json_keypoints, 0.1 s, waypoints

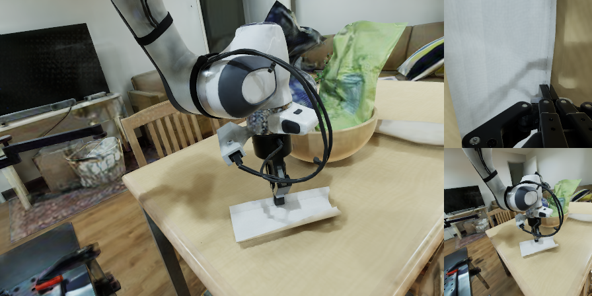R 569 -68 31, 0 -2 -100, 56 83 -2, 3. Camera 238 -376 385, 51 75 -43, 76 -62 -17
{"arm": {"points": [569.1, -65.7, 150.6, 562.3, -77.5, 30.9, 575.0, -58.7, 30.4]}}

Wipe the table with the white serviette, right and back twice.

{"arm": {"points": [554.1, -132.9, 150.6, 548.3, -141.8, 30.7, 559.9, -125.4, 30.6]}}
